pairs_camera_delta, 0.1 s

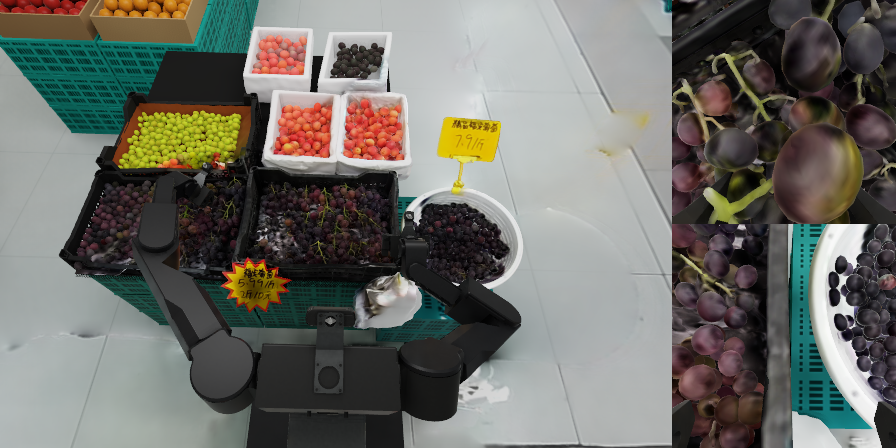R 213 62 1180, -1 -6 100, 100 3 1, 99. L -466 -93 1293, 8 19 98, 86 48 -17, 55. Camera 1181, 2 -51 -86

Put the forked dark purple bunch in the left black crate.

R: position x=+0 y=+0 z=+0 rotation rx=+0.0 ry=+0.0 rz=+0.1 | L: position x=-2 y=+6 z=+8 rotation rx=-0.5 ry=-0.7 rz=+0.4 grip=-3
